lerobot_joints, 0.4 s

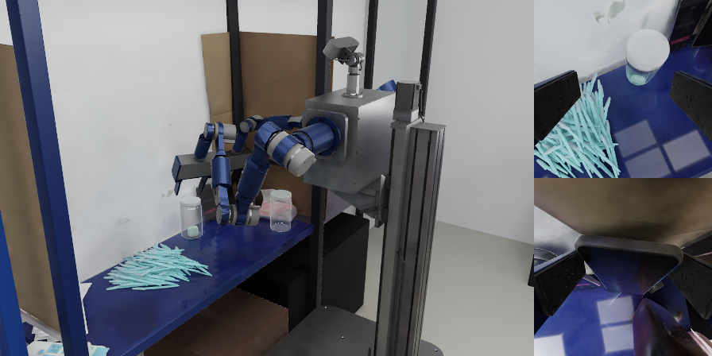R joints -38 131 140 -48 -64 54 14, 645 -113 130, 44 -4 -90, -20 -98 -6, 81. L joints -117 -96 126 -115 0 108 -13, 530 212 232, 52 -18 -84, -40 -91 -6, 86. Camera -718 1445 906, 55 -76 -34, -81 -59 0
{"right_j1.pos": -38.3, "right_j2.pos": 130.6, "right_j3.pos": 140.4, "right_j4.pos": -47.6, "right_j5.pos": -64.1, "right_j6.pos": 53.6, "right_j7.pos": 14.1, "right_grip.pos": 94, "left_j1.pos": -116.5, "left_j2.pos": -96.4, "left_j3.pos": 125.7, "left_j4.pos": -114.7, "left_j5.pos": 0.0, "left_j6.pos": 108.1, "left_j7.pos": -12.9, "left_grip.pos": 100}

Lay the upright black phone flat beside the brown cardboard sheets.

{"right_j1.pos": -41.0, "right_j2.pos": 131.0, "right_j3.pos": 134.9, "right_j4.pos": -51.7, "right_j5.pos": -59.5, "right_j6.pos": 56.1, "right_j7.pos": 11.7, "right_grip.pos": 46, "left_j1.pos": -116.5, "left_j2.pos": -96.4, "left_j3.pos": 125.7, "left_j4.pos": -114.7, "left_j5.pos": 0.0, "left_j6.pos": 108.1, "left_j7.pos": -12.9, "left_grip.pos": 100}
